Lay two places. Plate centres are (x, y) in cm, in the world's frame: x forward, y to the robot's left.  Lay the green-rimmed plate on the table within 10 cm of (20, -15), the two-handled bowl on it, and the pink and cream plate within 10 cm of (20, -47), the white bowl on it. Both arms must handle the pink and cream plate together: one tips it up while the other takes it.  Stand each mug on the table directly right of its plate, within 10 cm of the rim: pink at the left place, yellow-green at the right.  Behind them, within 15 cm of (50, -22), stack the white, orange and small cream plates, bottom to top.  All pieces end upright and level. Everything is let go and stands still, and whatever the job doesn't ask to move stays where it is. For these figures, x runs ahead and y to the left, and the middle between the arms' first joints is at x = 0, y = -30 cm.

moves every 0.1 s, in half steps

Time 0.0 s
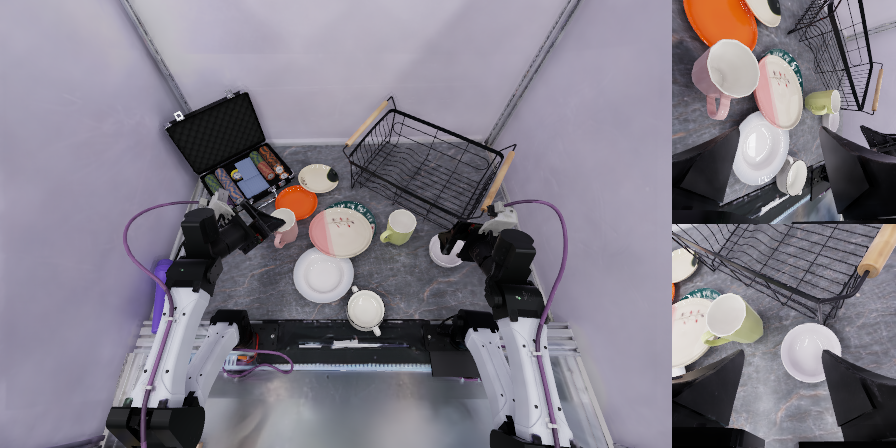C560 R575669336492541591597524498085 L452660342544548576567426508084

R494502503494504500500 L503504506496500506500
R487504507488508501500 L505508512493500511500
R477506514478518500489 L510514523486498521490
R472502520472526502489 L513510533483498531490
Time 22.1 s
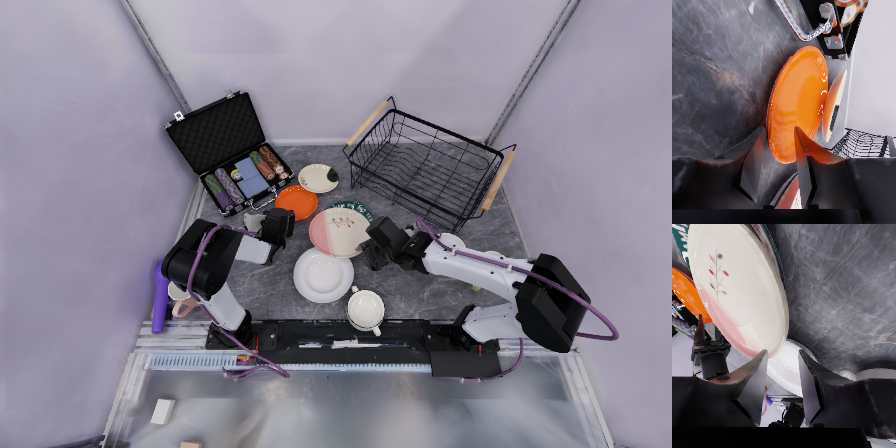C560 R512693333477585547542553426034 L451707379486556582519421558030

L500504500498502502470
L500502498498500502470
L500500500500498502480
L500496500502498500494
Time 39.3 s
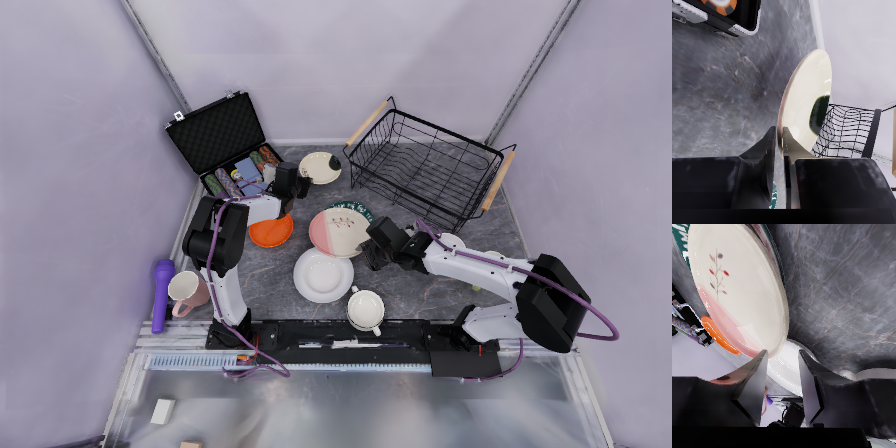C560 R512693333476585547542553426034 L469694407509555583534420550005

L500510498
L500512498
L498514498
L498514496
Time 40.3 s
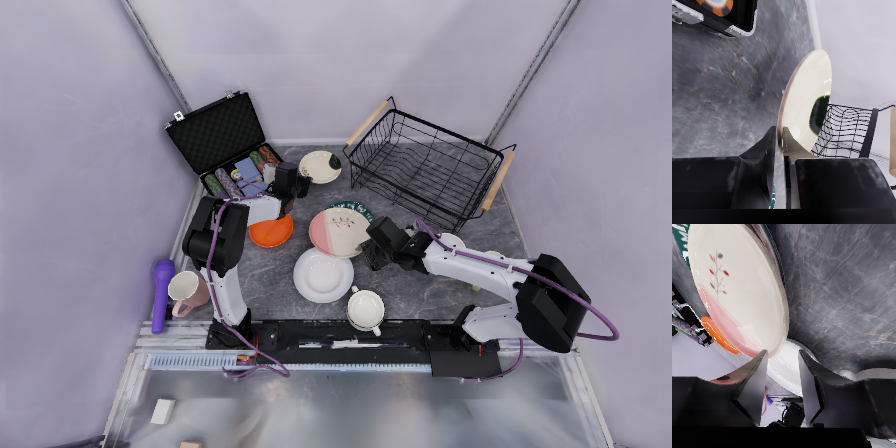C560 R512693333476585547542553426034 L469693407509554583534420549005

L500512496
L500510498
L500510498
L500508498
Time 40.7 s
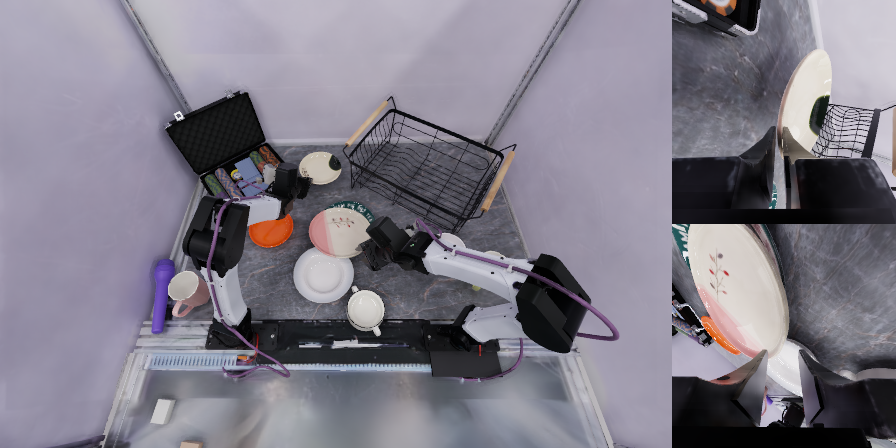C560 R512693333476585547542553426034 L469694407509555583534420549005

L500506500
hold
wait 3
R497512508 L485490485498506500496
R493522515500500502500 L470482469498510502496
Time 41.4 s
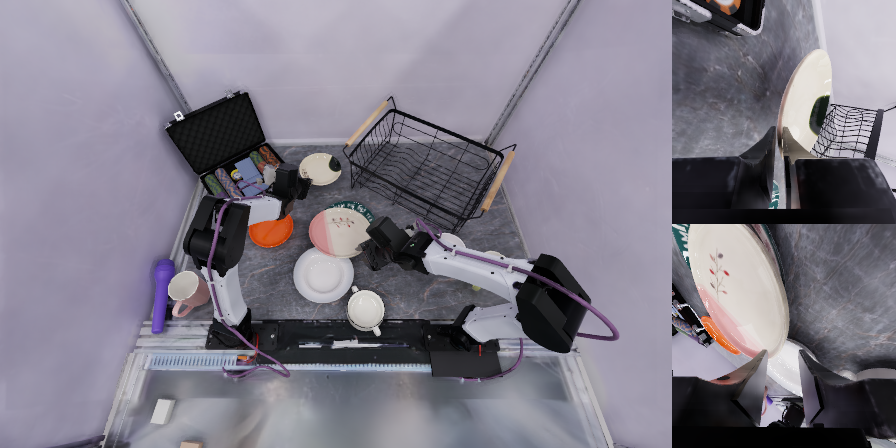C560 R511693334476585547542553426034 L468696406509556582535421550005

R490532521 L452474448496516502496
R490540523498500504500 L441450439500520500496
R490538525 L435424440504522498496
R492530527 L439424439504524498496
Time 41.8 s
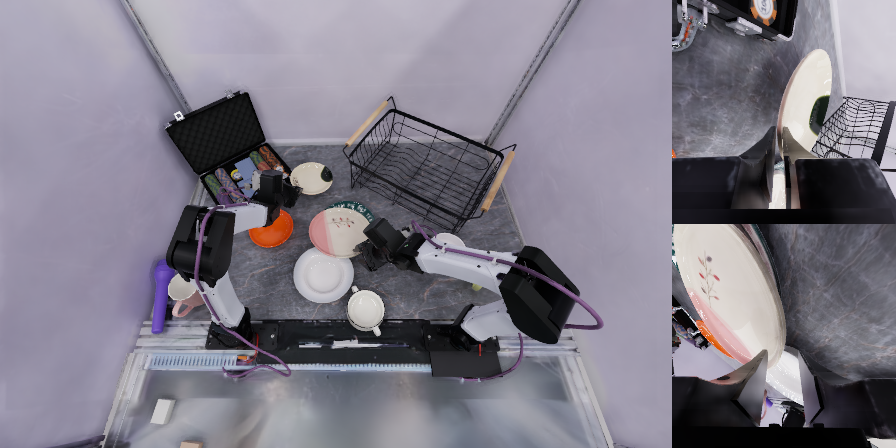C560 R510699335475585546541552425034 L459694398513559580539423550005

R490526527502500504500 L443442431502526498496
R490526525 L446466421496528500496
R494520520 L465484433494524500496
R499514516 L466490431492524497496
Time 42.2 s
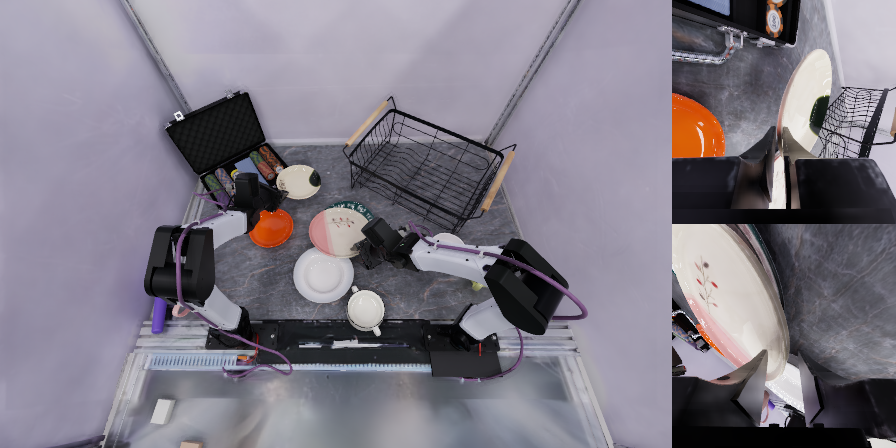C560 R508702337474585546540553425034 L449689390518559579544423547005

R503508512 L466488429494524498496
R505506510 L455490416494526496496
R505508508 L464486431496520496496
R507508507 L466486431496522496496
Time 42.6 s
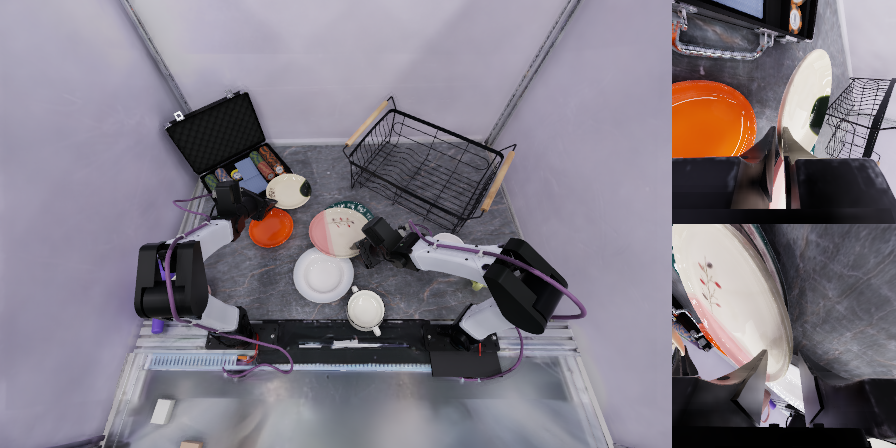C560 R508702338473584547540554426034 L440689381522560577546425546005

R505508506 L470488427496524496496
R504506502 L463494415493528493496
R502504502 L470494425493522493496
L472500425495524492496
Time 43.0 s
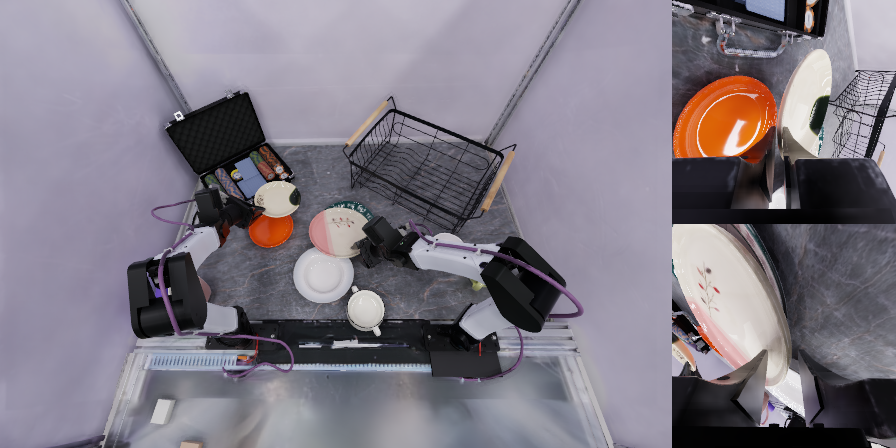C560 R508703339474585546541553426034 L431689374525561575549425545005

L479510418493528491496
L474518406493530487496
L482510422493524489496
L495526433495524488496
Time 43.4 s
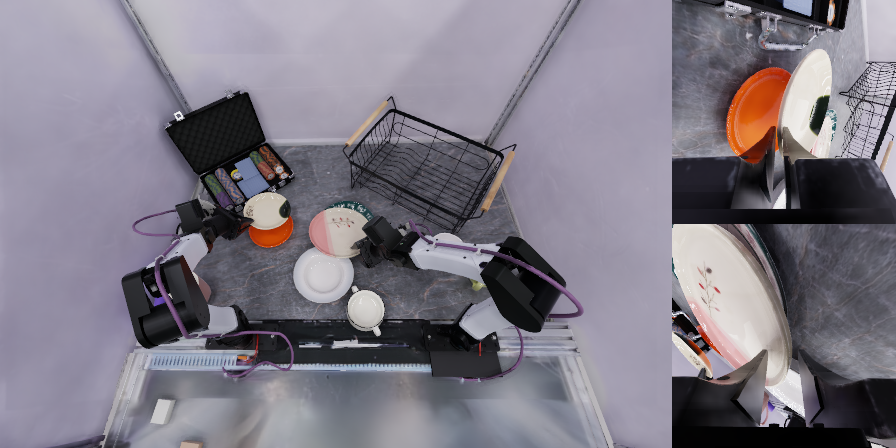C560 R508703339474585546541553426034 L423692365528564572552427544005

L507540440497526488496
L515542445497524484496
R500500500500502502466 L513552459495518486496
R500500500500502502466 L518552475499514486496
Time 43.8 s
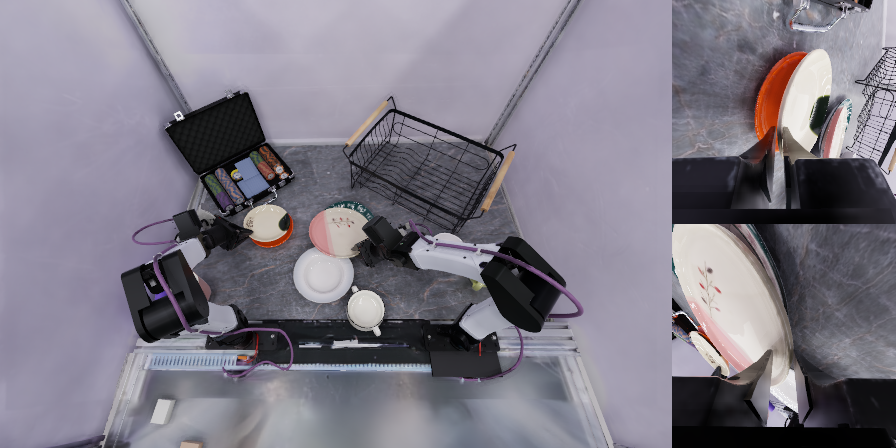C560 R508702339473584547540554426020 L422700359533566568554428544005

R500500498500500500477 L523542486503514486496
R503504492498500498483 L521536488505510486496
R502494494497498492483 L521514492505510486496
R502482498493496487483 L517508487501508488496
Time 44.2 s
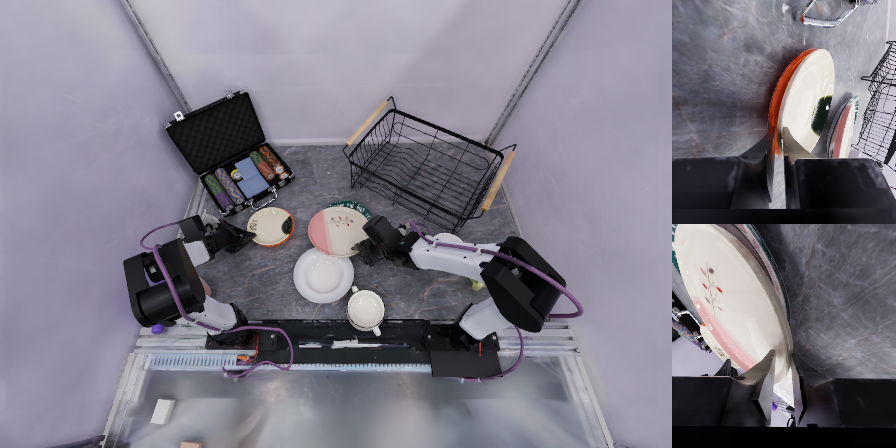C560 R508702340473584547539555426017 L423705360535563569554426540005

R504468504492494481490 L515502485497506490496
R503456508490492477490 L516500481495506490496
R501448510492490475490 L516500481495506488496
R501444512492490475490 L516500481495506488496
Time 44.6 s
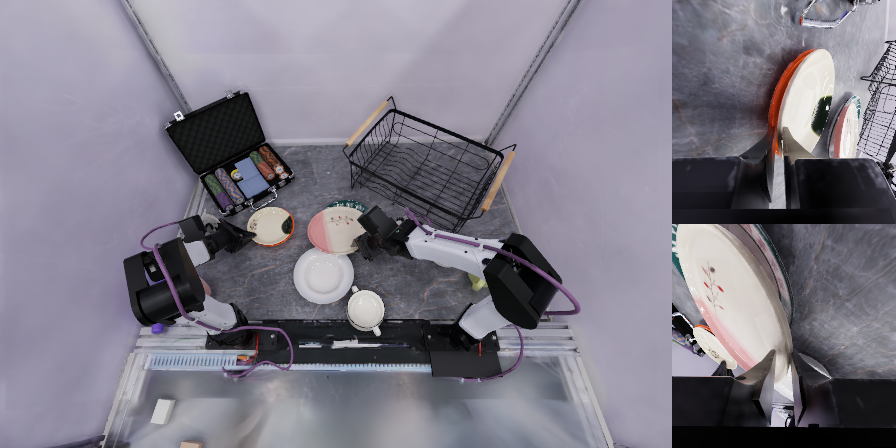C560 R508697341479588542546547424016 L423705360535563569555426539005

R503442512494490475490 L516500481495506488496
R503442514494490475490 L516500481495506488496
R505446514494492475490 L516500481495506488496
R507448513496492478490 L518500481495506488496
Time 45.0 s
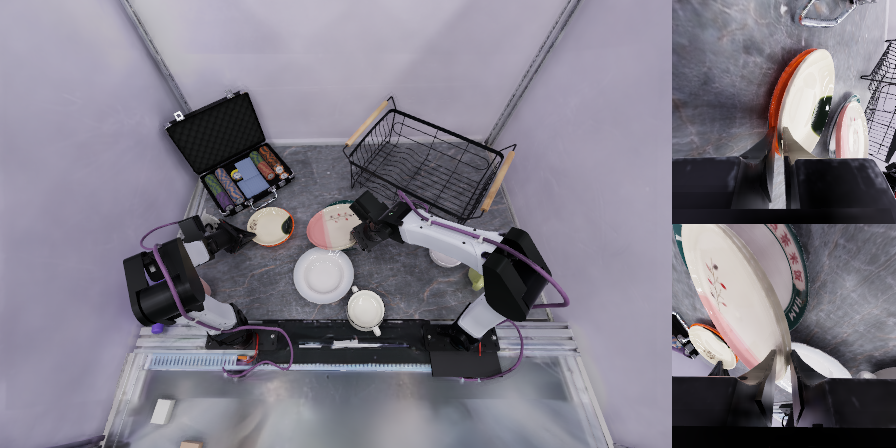C560 R507690343487592537553538425015 L423705359536562569554426539005

R509462509497494484490 L509498493494502500514
R510474505501496488490 L498496504495498514500
R510482503501498492490 L493492507490498527511
R508486503503498492490 L487494507483494541500
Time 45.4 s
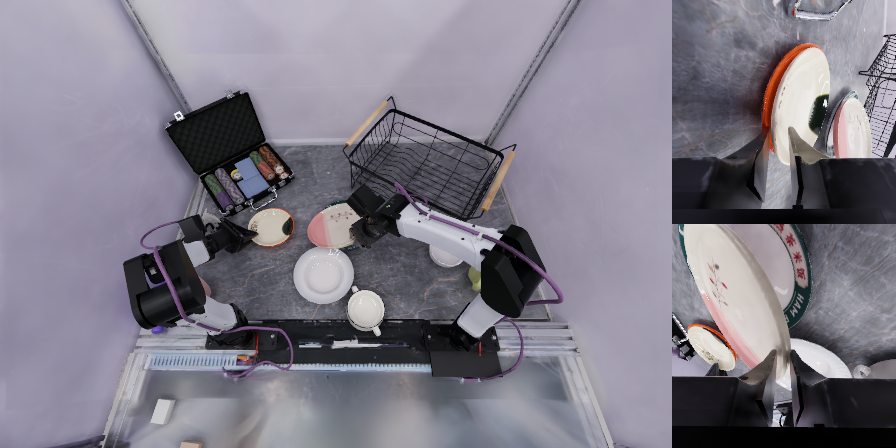C560 R507688343490593536556535425014 L424704359537564568556427538017

R505486506502498494490 L485496507478494542505
R501484508504498496490 L483494507481492541505
R501486508 L477496506485492533500
R502490506 L476498504490492525500
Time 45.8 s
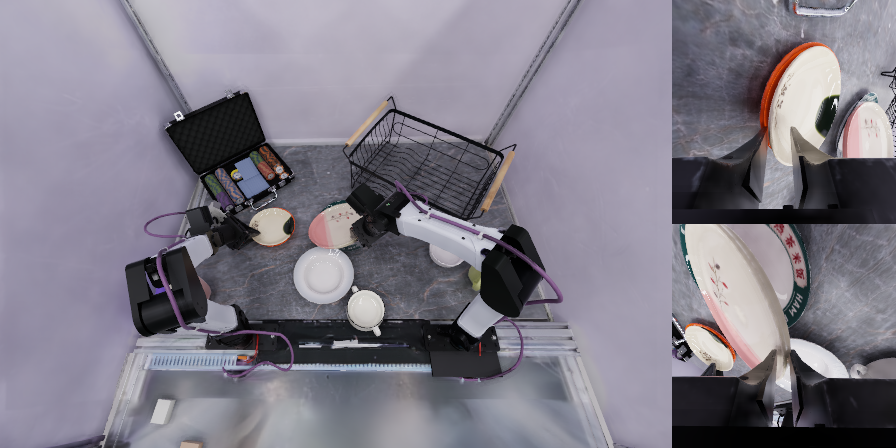C560 R508687343491593536557534425014 L425704359529572563565437543022

R500492506 L460488495494492520500
R500496504 L447478486495492518500
R500496504 L432464476497492516500
L422450474497494514500
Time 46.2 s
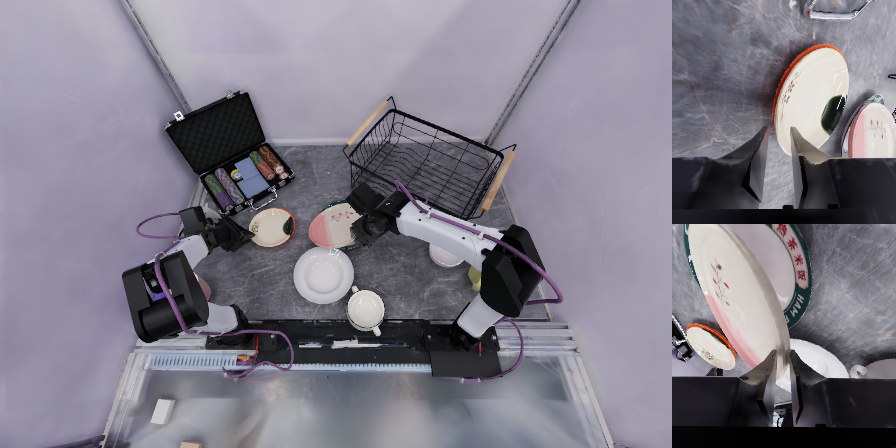C560 R508686343492593536557534426014 L420702357525575562566440546022

L432430476499498512500
L450418476497502510500
L502424474492506499500
L544436472487508491500
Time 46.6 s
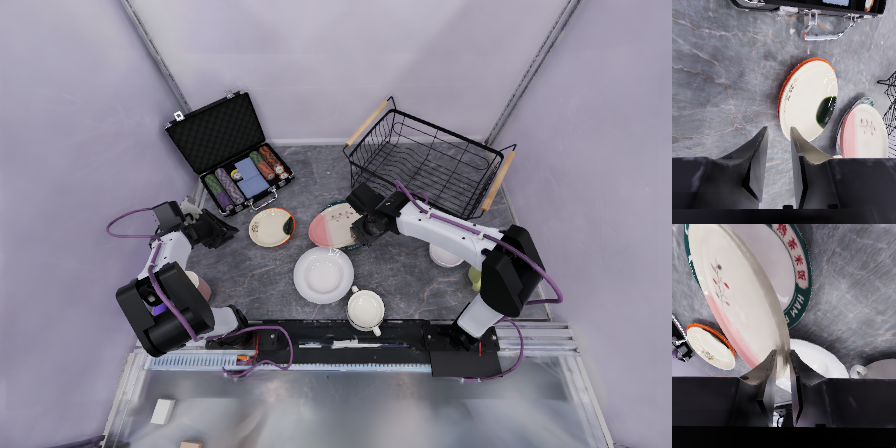C560 R508686343492593536557534426014 L413691355522574563567441545022

L550462474485506489500
L568484478481506484507
L577494486481504482507
L589496491480502480505
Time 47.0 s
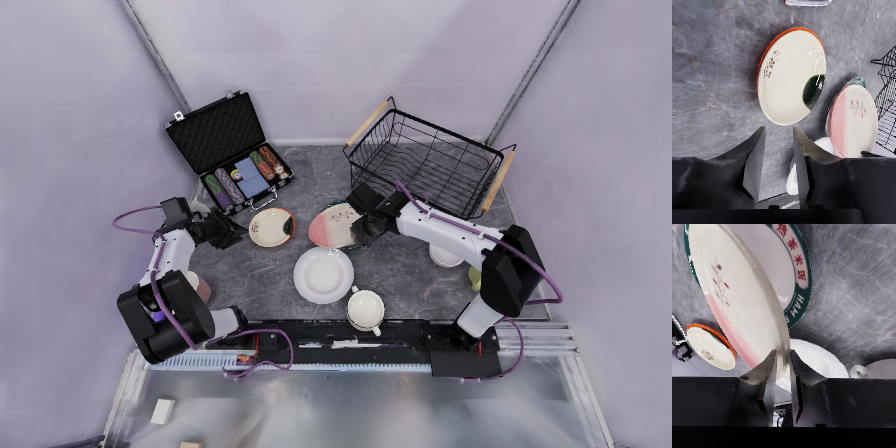C560 R508686343492593536557534426014 L423688353532576557565439545028

L597498492480502478500
L595500492480498478500
L593504490480496478500
L595508488478496478508
